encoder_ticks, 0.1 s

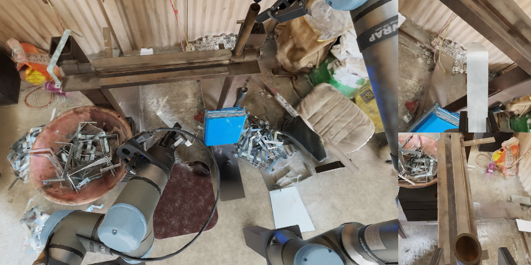R joints -81 -104 -58 -89 126 -73, 631 -203 958, 17 64 -75, 98 -9 16, 52. L joints -106 -76 -137 0 82 -46, 438 29 744, 79 -36 -50, 9 -74 66, 18. Camera 228 23 1286, 33 -11 -94, -16 -99 6
1128,860,1390,1033,3483,1214,52,843,1187,491,2053,2984,1525,18

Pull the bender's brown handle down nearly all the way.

1146,870,1347,1079,3477,1234,52,843,1187,491,2053,2984,1525,0
